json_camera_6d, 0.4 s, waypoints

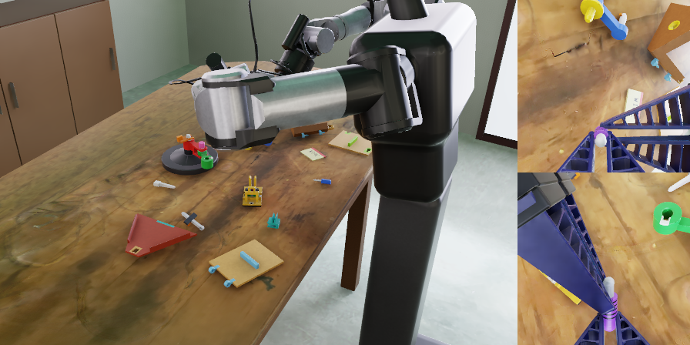R 2 -112 1443, -51 85 -11, -64 -30 71, 10. L -11 -111 1428, 19 24 95, 51 -85 11, 10. Camera 788, 0 -86 -51
{"right": {"position": [0.002, -0.112, 1.443], "rotation": [-0.572, -0.432, -0.697, -0.640, -0.296, 0.709], "gripper": 0.010}, "left": {"position": [-0.011, -0.111, 1.428], "rotation": [-0.839, -0.462, 0.287, 0.508, -0.855, 0.109], "gripper": 0.010}}

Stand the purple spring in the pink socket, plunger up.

{"right": {"position": [0.002, -0.112, 1.443], "rotation": [-0.574, -0.431, -0.697, -0.640, -0.295, 0.710], "gripper": 0.023}, "left": {"position": [-0.011, -0.111, 1.427], "rotation": [-0.839, -0.462, 0.287, 0.508, -0.855, 0.108], "gripper": 0.000}}
